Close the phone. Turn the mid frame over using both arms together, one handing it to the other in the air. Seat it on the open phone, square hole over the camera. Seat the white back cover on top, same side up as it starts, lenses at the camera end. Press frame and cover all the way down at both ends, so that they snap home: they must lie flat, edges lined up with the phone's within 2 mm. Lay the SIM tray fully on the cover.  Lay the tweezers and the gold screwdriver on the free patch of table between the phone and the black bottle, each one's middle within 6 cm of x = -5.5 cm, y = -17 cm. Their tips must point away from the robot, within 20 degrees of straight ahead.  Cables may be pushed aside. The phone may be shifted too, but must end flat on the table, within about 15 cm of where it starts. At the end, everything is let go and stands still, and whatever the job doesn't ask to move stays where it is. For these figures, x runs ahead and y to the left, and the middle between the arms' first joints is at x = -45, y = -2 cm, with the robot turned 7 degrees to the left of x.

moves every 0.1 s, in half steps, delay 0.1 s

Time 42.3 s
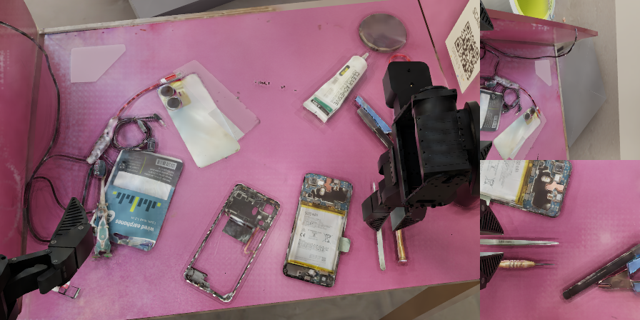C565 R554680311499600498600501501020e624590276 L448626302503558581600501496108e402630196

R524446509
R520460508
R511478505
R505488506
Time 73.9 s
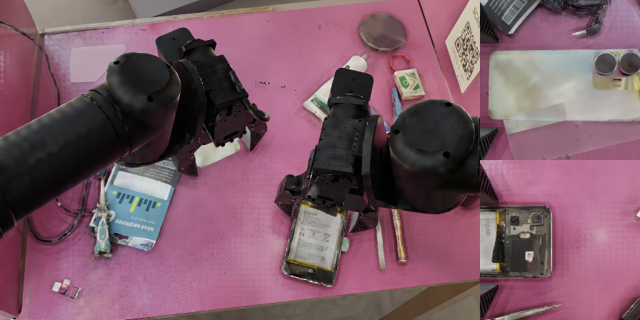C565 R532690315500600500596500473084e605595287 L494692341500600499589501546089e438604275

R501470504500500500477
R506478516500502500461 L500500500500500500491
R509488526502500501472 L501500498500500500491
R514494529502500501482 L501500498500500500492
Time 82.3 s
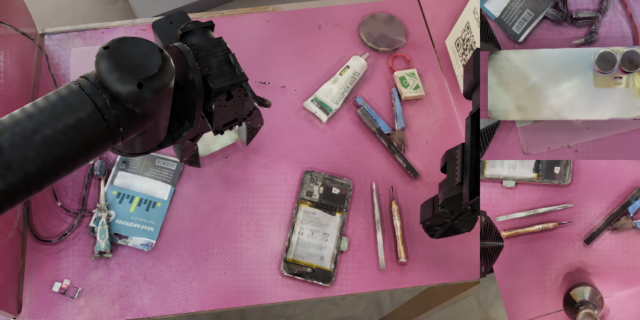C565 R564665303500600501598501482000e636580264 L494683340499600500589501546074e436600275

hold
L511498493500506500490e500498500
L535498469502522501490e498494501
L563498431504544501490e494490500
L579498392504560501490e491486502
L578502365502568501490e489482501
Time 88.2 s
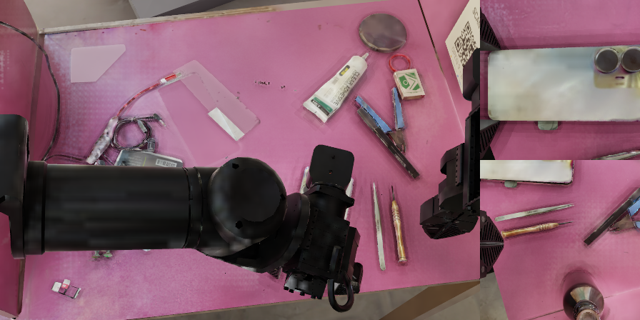C565 R564665303500600501598500482000e636580264 L525690293500600500596500472078e442598278

L499498502500498500505
hold
hold
hold
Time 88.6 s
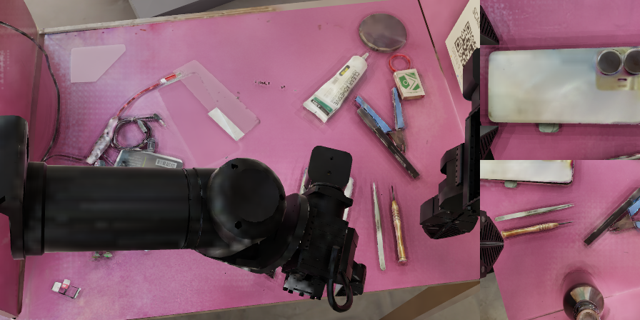C565 R564665303500600501598500482000e636580264 L525690293500600499596500473086e442597278

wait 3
L500490500
L500480500
L499476502501502498493
L497476503501502498493
L495474503500502500486
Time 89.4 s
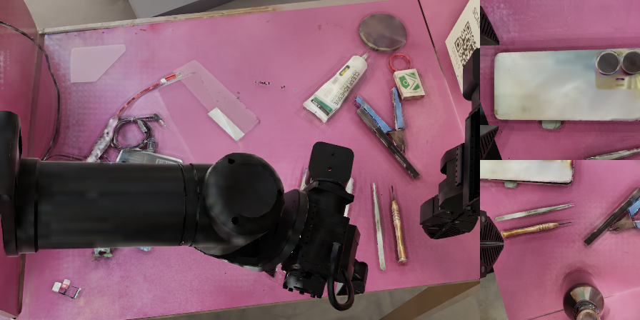C565 R564665303500600501598500482000e636580264 L525687293500600499596500472084e441596278

L496474501500502500489
L496474501500502500485
L495476503500502500489
L497474503502502501485
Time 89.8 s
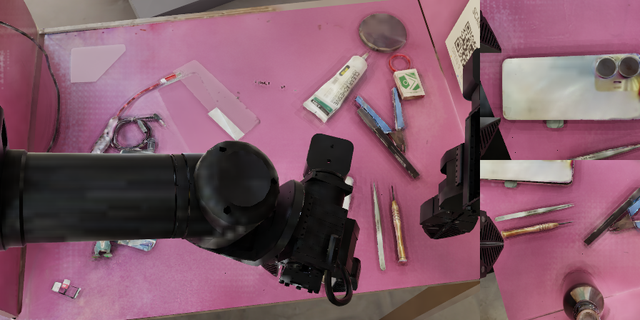C565 R564665303500600501598500482000e636580264 L524682293500600499596500471069e440593278

L495474503502502501489
L496474501500502500485
L495476503500502500489
L498486501500502500493
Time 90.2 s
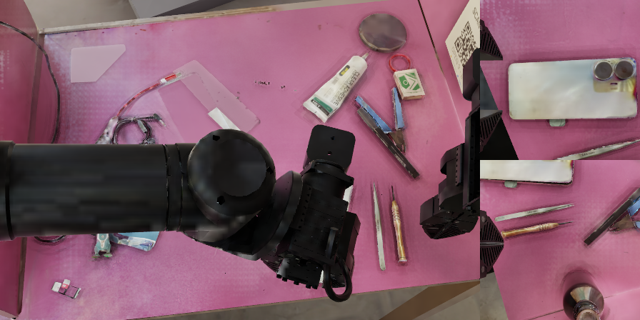C565 R564665303500600501598500482000e636580264 L523677293500600499595500470053e438591278

L500494500
hold
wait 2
L495498503501500498500e489504497
L482496505498500491500e466516488
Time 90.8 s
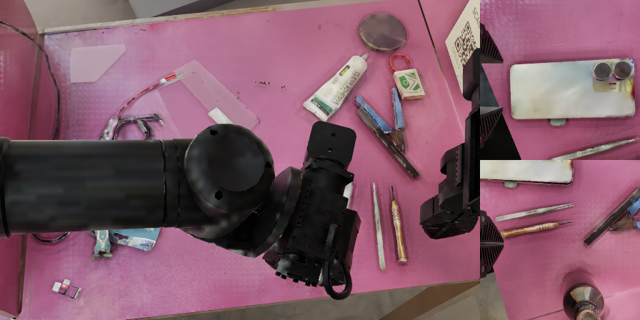C565 R564665303500600501598500482000e636580264 L523676293500600499595500469049e437591278

L460494509496500486500e437532473
L433492513495500482500e413546455
L403496517497500482500e396550435
L368504516498498485500e387548416
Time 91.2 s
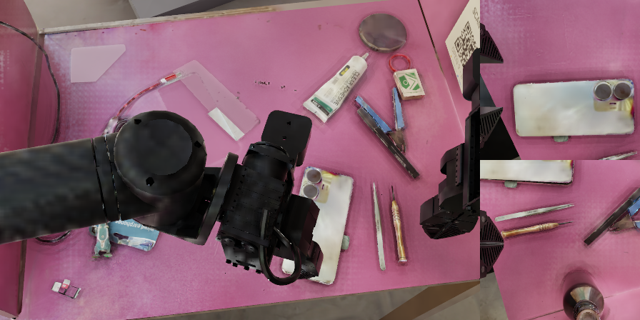C565 R564665303500600501598500482000e636580264 L509674296511599497594489468049e421597268

L337510507500496492500e386540399
L307516494504496501500e390526385
L296520476506498508500e404510381
L300518463504498514500e420494386
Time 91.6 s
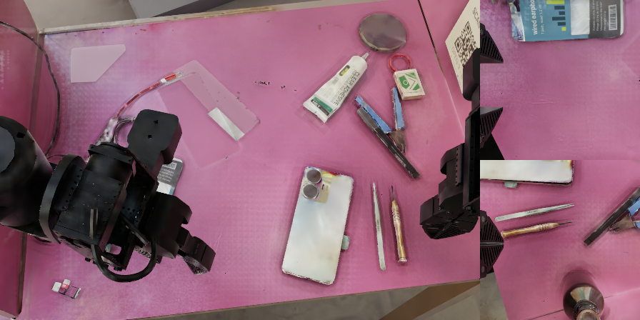C565 R564665303500600501598500482000e636580264 L477676296512599499594488469049e402603251

L322512455501498517500e440486402
L360504458499500516500e459484427
L415502470498500512500e478488456
L468500488e493494483
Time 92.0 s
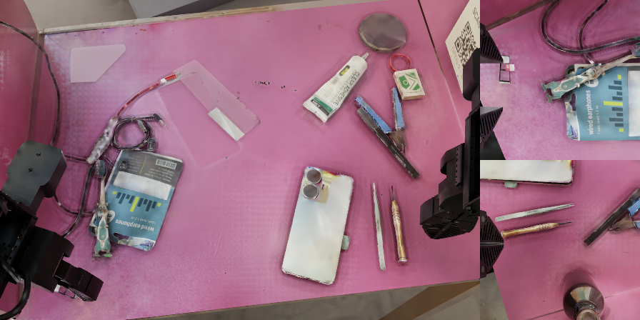C565 R564665303500600501598500482000e636580264 L444678288501600500595499470049e391600233

L495502496
hold
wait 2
R488508511
R477516522
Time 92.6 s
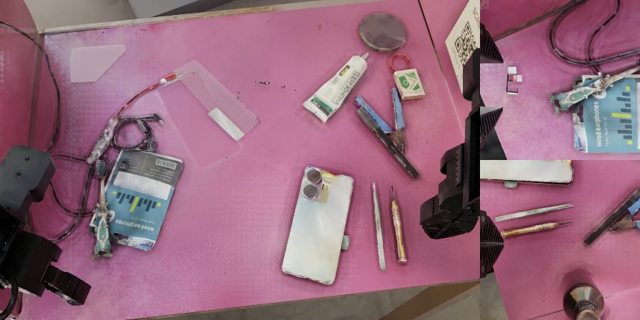C565 R564665303500600501598501482000e635580265 L441678287499600500595501470049e390600232

R462528535500504500500
R456534541
R469526528500504500500
R469526528
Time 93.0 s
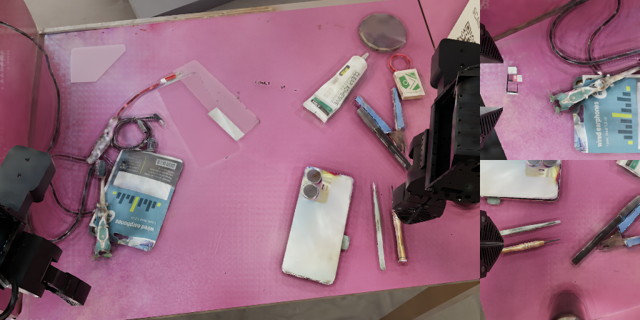C565 R557669310499600501598501480000e628582273 L441678287499600500595501470049e390600232

R459532538500506500500
R452536542
R454538542498504499500
R454538542498506499500
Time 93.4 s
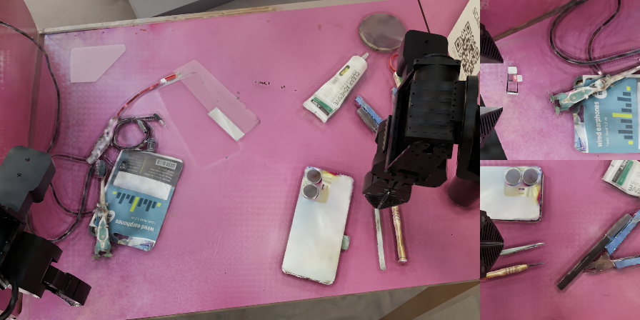C565 R549675318499600501597501477000e620584280 L441678287499600500595501470049e390600232

R457532537
R461532532500504500500
R461532532500504500500e452534519
R475530520e468534509
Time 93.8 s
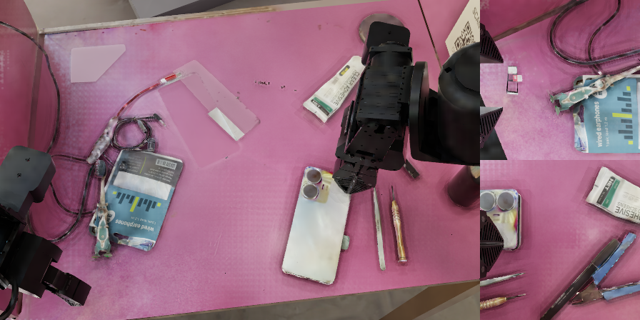C565 R541682326500600501597501474000e610588286 L441678287499600500595501470049e390600232

R488528505
R498524499
R498522499
R501514498
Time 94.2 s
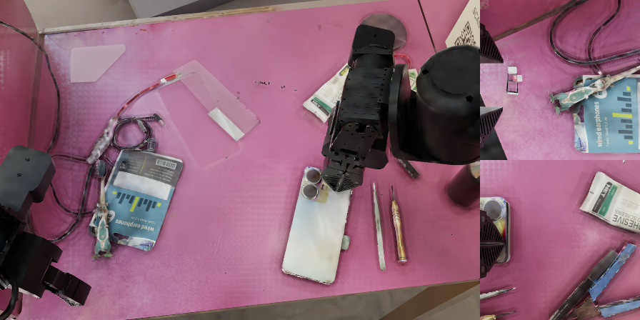C565 R539686328500600501596501474000e606592287 L441678287499600500595501470049e390600232

R501508496
R500490494
R498474493
R488474469
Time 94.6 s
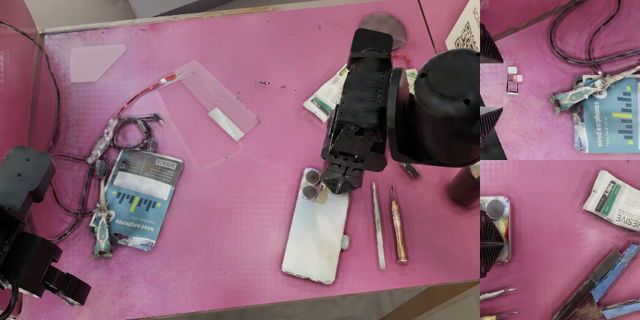C565 R539686327500600501597500474000e607592287 L441678287499600500595501470049e390600232

R478484449e514516489
R484496457e509518492
R481502452
R479500446
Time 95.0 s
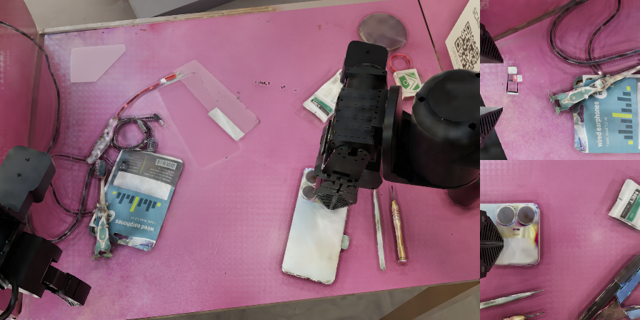C565 R535683319500600502596501473000e608594286 L441678287499600500595501470049e390600232

R474502434
R477504432
R473504429
R477504439
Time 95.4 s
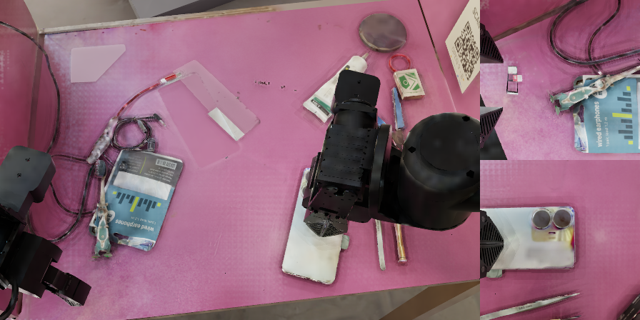C565 R530683306500600502596501473000e608596285 L441678287499600500595501470049e390600232

R480504448
R481506451
R488514465e485496508
R496520484e487490509
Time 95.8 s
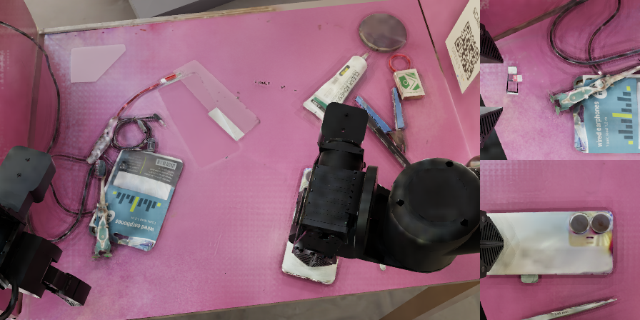C565 R527684298499600501596501473000e606598285 L441678287499600500595501470049e390600232

R501518502
R499518502
R500512500
R501506498
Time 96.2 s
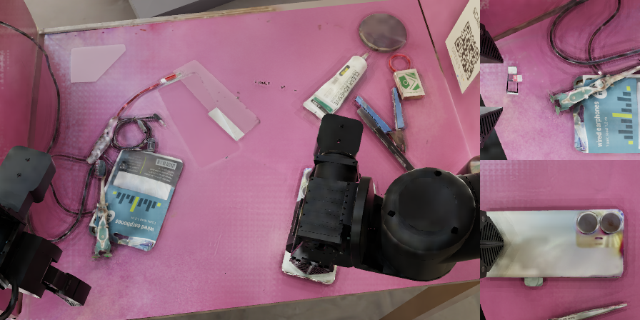C565 R526687297500600501597501474000e605597286 L441678287499600500595501470049e390600232

R501486498
R501468498
R527452506
R554450516500498500500e555454483
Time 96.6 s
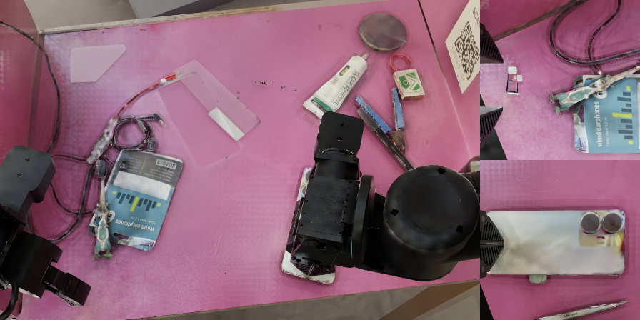C565 R527683296500600500597500474000e607595286 L441678287499600500595501470049e390600232

R571464519500496500500e564456473
R573476522502494501500
R576486517
R549490511
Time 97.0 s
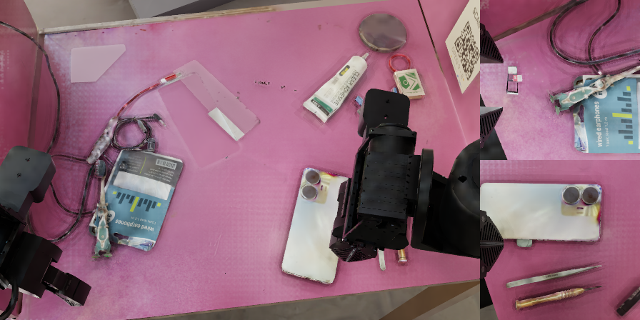C565 R540677299500600500598500478000e618589281 L441678287499600500595501470049e390600232

R547490510500498500500
R557486511500494500500
R572484518500496500500
R548488513
